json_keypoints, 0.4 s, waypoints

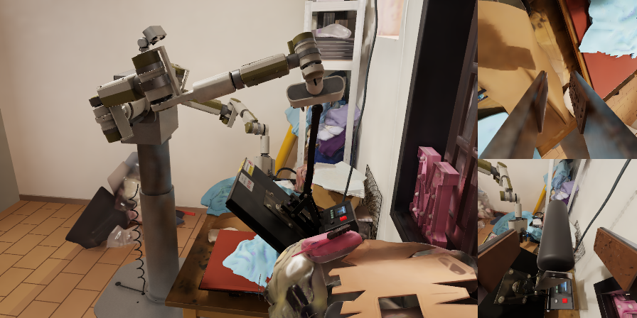R 654 -343 671, 14 89 -43, 97 -5 22, 79. L 489 5 187, 2 -45 -89, -43 -81 40, 22. Camera 532 -1494 905, -10 93 -34, 99 10 0
{"right": {"points": [636.9, -449.4, 723.1, 605.8, -340.1, 660.5, 702.0, -344.9, 682.1]}, "left": {"points": [486.1, 59.5, 293.4, 479.9, -11.9, 194.9, 498.1, 22.0, 178.1]}}

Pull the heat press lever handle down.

{"right": {"points": [637.3, -446.3, 720.7, 606.4, -336.7, 658.7, 702.4, -341.7, 680.1]}, "left": {"points": [485.9, 59.3, 293.4, 479.6, -12.2, 195.0, 498.0, 21.8, 178.1]}}
